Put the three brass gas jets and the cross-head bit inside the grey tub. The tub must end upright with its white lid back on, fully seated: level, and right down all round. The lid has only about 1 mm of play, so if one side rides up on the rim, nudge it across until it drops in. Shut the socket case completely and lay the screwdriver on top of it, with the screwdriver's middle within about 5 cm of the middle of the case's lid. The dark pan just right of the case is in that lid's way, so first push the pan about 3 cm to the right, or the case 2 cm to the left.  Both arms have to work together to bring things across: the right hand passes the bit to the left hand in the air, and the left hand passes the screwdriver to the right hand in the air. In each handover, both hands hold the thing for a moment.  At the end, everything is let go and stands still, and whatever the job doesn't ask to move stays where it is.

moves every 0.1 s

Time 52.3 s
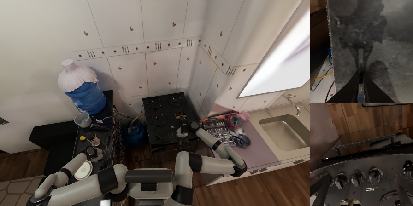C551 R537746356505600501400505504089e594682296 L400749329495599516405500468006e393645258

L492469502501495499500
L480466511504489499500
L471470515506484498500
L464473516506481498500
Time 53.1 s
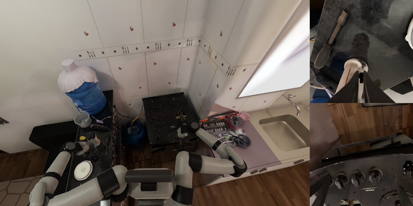C551 R537746356505600501400505504089e594682296 L381729339495597526429515431006e396642252

L465472517506481498500
L466471517506481497500
L467472518506481497500
L468476519506482497500
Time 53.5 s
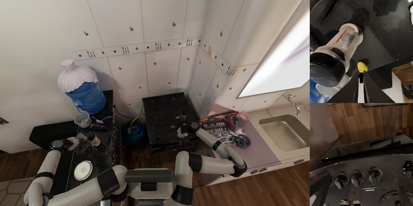C551 R537746356505600501400505504089e594682296 L368718345492594532452524416006e396641253

L472480520505483497500
L485488514503490499500
L487490517503489499500
L482490523505484497500
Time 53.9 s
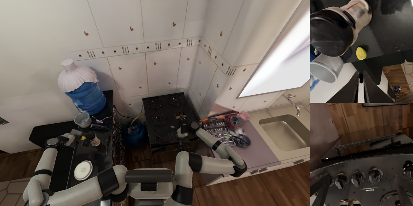C551 R537746356505600501400505504089e594682296 L360714351488593535471530409006e395641256

L479490531506482497500
L481494532505482496500
L487500535505483496500
L489504537505484497500
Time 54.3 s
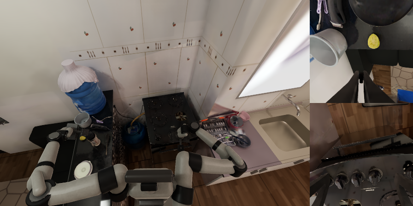C551 R537746356505600501400505504089e594682296 L352713364482591538498538408006e392643264

L495503525503491498500
L496503526504491497500
L492504532506486497500
L494503529504489498500
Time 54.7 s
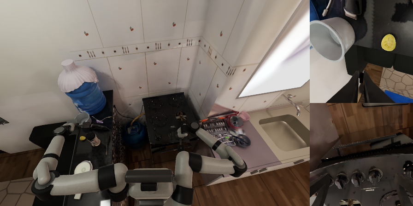C551 R537746356505600501400505504089e594682296 L348716373479590539515542411006e389646273

L499505531504491497500
L492504534506486497500
L494504527505489498500
L499506529504490497500
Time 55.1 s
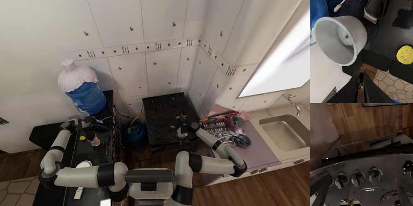C551 R537746356505600501400505504089e594682296 L345719383475589539531546416006e388650283

L494505535505486497500
L495503530505489498500
L499507530505490497500
L492507532505486496500
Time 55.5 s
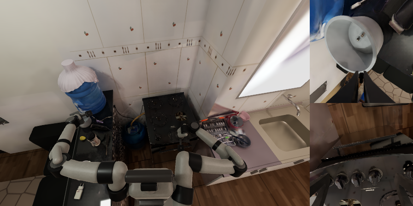C551 R537746356505600501400505504089e594682296 L342721393472588539545548425006e388655292

L494504527504490497500
L496510526502497498500e501521524
L487514528e503527528
L486517522
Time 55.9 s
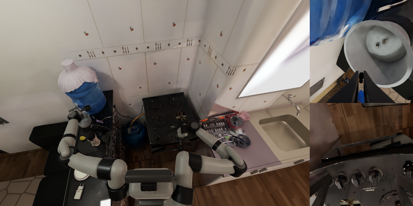C551 R537746356505600501400505504089e594682296 L336722404468586541553552433006e389663304

L496526512
L503526510
L503520509
L500510506
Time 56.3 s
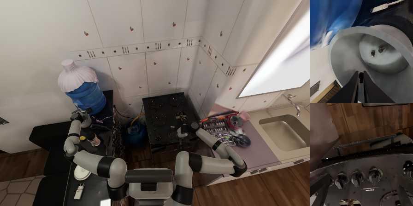C551 R537746356505600501400505504089e594682296 L335734406470587538554549431006e391670310

L500506505
L500506506
L500508505
L501508504
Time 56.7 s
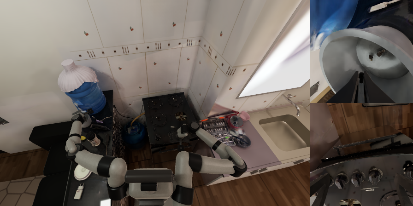C551 R537746356505600501400505504089e594682296 L334738407470587538554549431006e391673311

L501505505
L500504505
L500504505
L501505505
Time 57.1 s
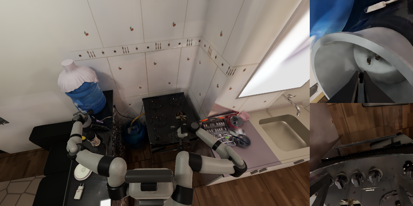C551 R537746356505600501400505504089e594682296 L334741407470587538554549431006e392674312

L502502505
L501499504502501500514
L500497504502501500510
L501497503501501500505
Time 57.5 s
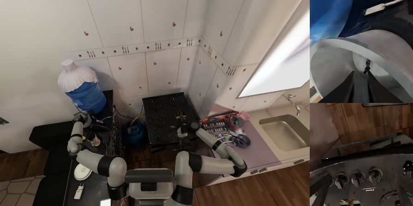C551 R537746356505600501400505504089e594682296 L334742408470587539553549431017e392675313

L501497503
L500497503
L500497503
hold
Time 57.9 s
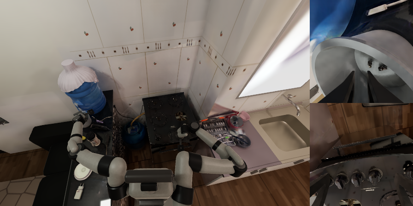C551 R537746356505600501400505504089e594682296 L334741408470587539553550431016e392675313

hold
hold
hold
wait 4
L501485499
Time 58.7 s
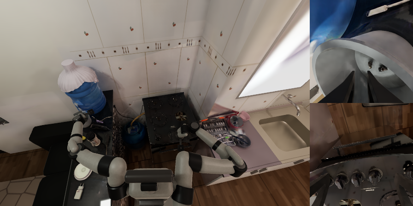C551 R537746356505600501400505504089e594682296 L334741408470587539553550431016e392674312

L502470498
L502460496
L498457493
L507466481
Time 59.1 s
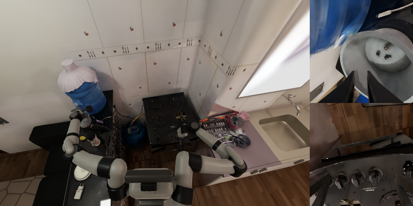C551 R537746356505600501400505504089e594682296 L337727407471587540552550430016e390667308

L518472472
L525481477500501498500
L525485486501503496500
L529491490500505494500
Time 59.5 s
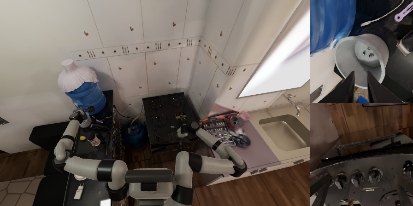C551 R537746356505600501400505504089e594682296 L347721401475588541551548429016e388659298

L519497492499503496500
L520497494499503496500
L529498494498504494500
L537499495498506493500
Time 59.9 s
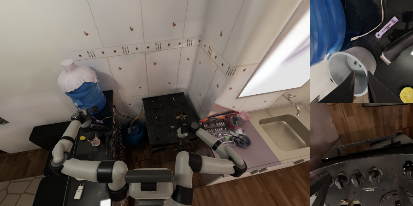C551 R537746356505600501400505504089e594682296 L360719400486590542549543425016e388656294

L525498497499504496500
L522499494498504496505
L529500493498505494505
L537499494498507492500
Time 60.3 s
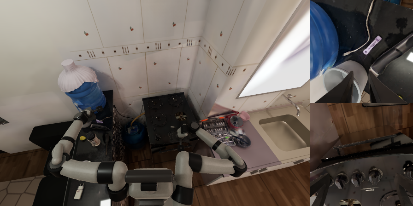C551 R537746356505600501400505504089e594682296 L371718400495591542546539421020e388654292

L526499496498505495500
L524499495498504495500
L531500494498505494500
L539500495498507493500
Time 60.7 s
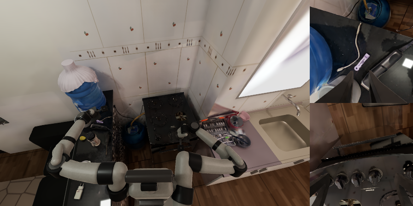C551 R537746356505600501400505504089e594682296 L383717399506591541543535417020e388653292

L526500496499505495500
L525500495498505495500
L532500494498506493500
L540499495498507492500
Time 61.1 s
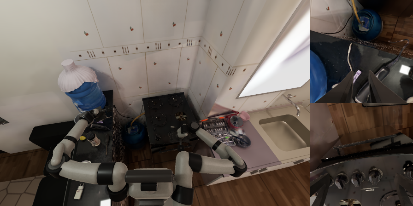C551 R537746356505600501400505504089e594682296 L395716399516590540539531413020e388653291

L526500496498505495500
L526501496498505495506
L535500495498506494506
L544499495498508493500
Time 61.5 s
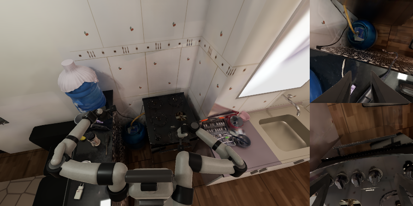C551 R537746356505600501400505504089e594682296 L407715398525589537535528410025e389653292

L531500496498506495500
L528501496498506494500
L533500496498506493500
L541499496498508493500
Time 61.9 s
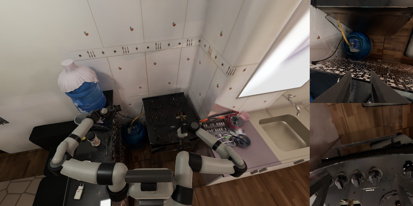C551 R537746356505600501400505504089e594682296 L418715398535587534529524407025e389653294

L531500496498506495500
L530500496499506494500
L534498496499506493500
L540498496498507493500
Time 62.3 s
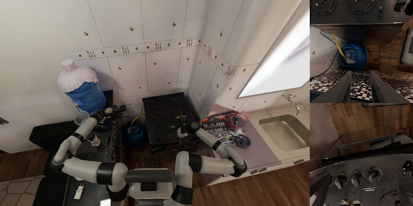C551 R537746356505600501400505504089e594682296 L431714397545585530523521405025e389654296

L531499497498506495500e499508508
L524500497499505496506e498508506
L520503495498504496506
L519504495497503496500
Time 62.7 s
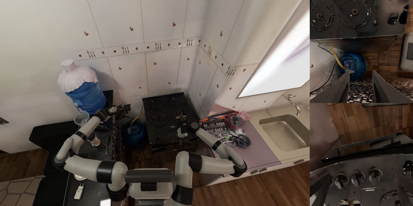C551 R537746356505600501400505504089e594682296 L440713398551582527518520404030e389657299

L518503495498503496500
L515501496498503497500
L512501497499502498500
L511500497499502498500
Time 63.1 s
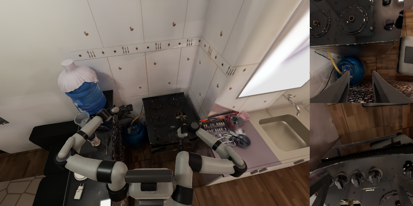C551 R537746356505600501400505504089e594682296 L444713397554581524516518403030e390658301

L510500497
L511500497499502498500
L512500497499502497500
L508501497
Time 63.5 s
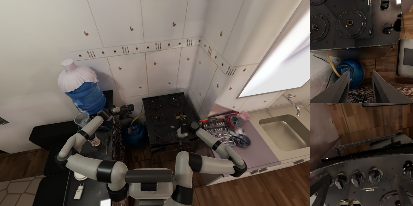C551 R537746356505600501400505504089e594682296 L447713397556580523515518403030e390658301

L505501497
L504501498
L504501498
L503500498
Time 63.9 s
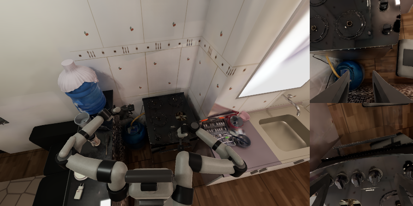C551 R537746356505600501400505504089e594682296 L448713397557579522514517403030e390658302

L502501498
hold
hold
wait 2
R500501503e500502501
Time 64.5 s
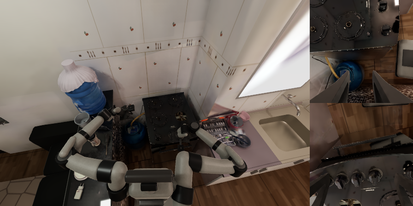C551 R537746356505600501400505504089e594682296 L449713396557579522514517402030e390658302

R499502512502501502500e498507504
R499504525505503503500e496514508
R496507535506503505500e493520513
R490511541506502507500e489525518
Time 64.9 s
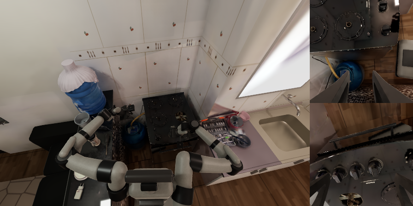C551 R537749367501600507400500508089e592688300 L449713396557579522514517402030e390658302

R484512546507502507500e484527523
R477514548507501507500e479527528
R470517547506499506500e474526533
R463519545505496504500e468524536
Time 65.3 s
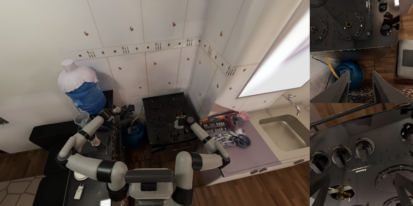C551 R530757386494599515401493510089e583698311 L449713396557579522514517402030e390658302

R454518540504494503500e463519538
R448516535504492502500e459513538
R445515529503490500500e457508536
R446513523503489498500e456503533
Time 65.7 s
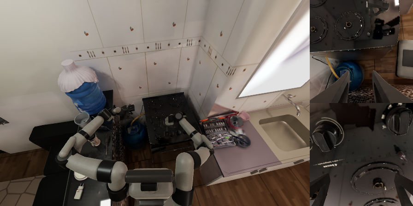C551 R511766399493598518400493499089e567704325 L449713396557579522514517402030e390658302

R448509517503489497500e457499529
R453506513502489496500e461496524
R462504509502491496500e466495519
R471502505502493497500e475495513
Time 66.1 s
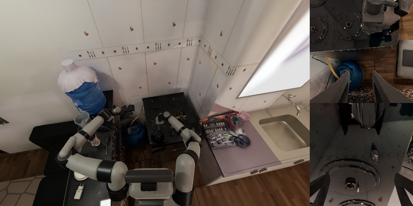C551 R495769404496598520401499486089e553703334 L449713396557579522514517402030e390658302

R483501503501495498500e485496507
R493500501e493498503
hold
hold
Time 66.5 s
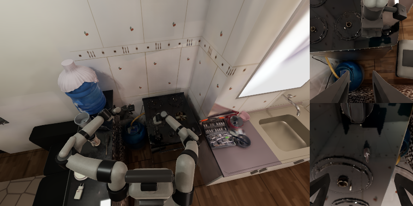C551 R492769404497598521401500483089e550702336 L449713396557579522514517402030e390658302

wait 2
R499504500500500499495
R497506500500500500495
R496508499500500500490
R495509499500500501490
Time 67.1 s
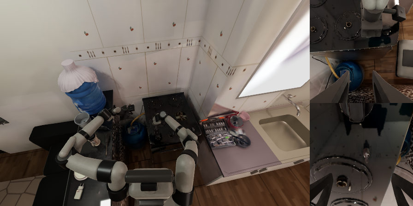C551 R491770405498598522401502483081e549703336 L449713396557579522514517402030e390658302

R495510498499500501490
R496510498499500500490
R497506499500500500490
R497506499500500501490
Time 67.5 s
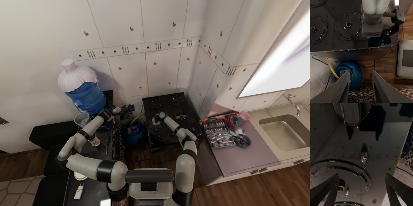C551 R490773405498598522402502482062e547704336 L449713396557579522514517402030e390658302

R497507500500501501490
R497508500499501501490
R497507500499500501490
R498506500500500501490
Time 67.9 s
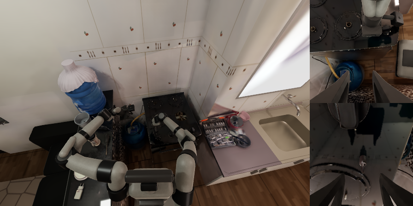C551 R490776405498598521402502482048e546705336 L449713396557579522514517402030e390658302

R498505500500500501490
R499505501500501501490
R499506500500501501490
R499506501500501501490
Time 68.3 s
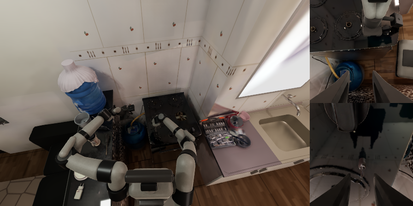C551 R489778404498598521402502482030e546706336 L449713396557579522514517402030e390658302

R499506501499501501490
R498505501499501501494
R498504502
R499505502
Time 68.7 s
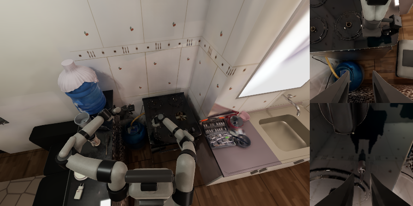C551 R489780405498598521402502482022e544706336 L449713396557579522514517402031e390658302

R500504501
R500502500500500501495
R499500500500500501495
R499500500500500501490
